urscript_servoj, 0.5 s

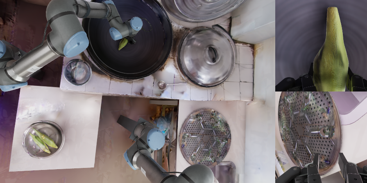R joints -199 -100 -125 -50 132 -7, -99 -902 418, 65 -16 -74, -72 19 -67, 34. L joints -124 -143 -79 -48 89 -29, 530 -44 207, -1 -1 -100, -10 -100 2, 46. Camera 3 2 1551, 17 -23 -96, 47 -83 28
servoj([-3.4714, -1.7451, -2.1738, -0.8687, 2.3061, -0.1232]) # right
rq_move(155) # right
servoj([-2.1583, -2.4994, -1.3758, -0.8433, 1.5531, -0.5041]) # left
rq_move(121) # left

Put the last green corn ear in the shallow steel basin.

rq_move(154) # right
servoj([-2.1599, -2.4985, -1.3697, -0.8503, 1.5538, -0.5063]) # left
rq_move(238) # left
